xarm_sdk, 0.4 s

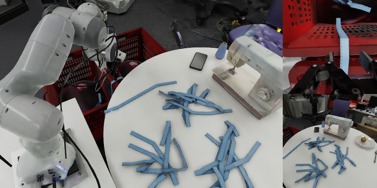R 438 469 -99, -2 -1 -100, 0 100 -1, 50. Camera 144 -432 843, 31 55 -77, 87 -49 0
arm.set_servo_cartesian([438.1, 469.2, -98.9, -179.5, -1.1, -180.0])
arm.set_gripper_position(486)

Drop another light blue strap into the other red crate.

arm.set_servo_cartesian([444.7, 476.9, -122.5, -180.0, -0.4, -180.3])
arm.set_gripper_position(493)
